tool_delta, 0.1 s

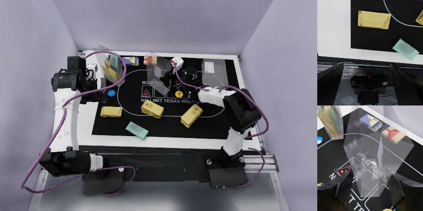R 55 768 614, -70 20 68, 70 1 71, 62. L -271 679 392, -3 91 41, 100 0 8, 86. Camera 933, 2 88 48, 100 -2 0

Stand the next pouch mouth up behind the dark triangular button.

R528491526542504494484 L500500500500500500501
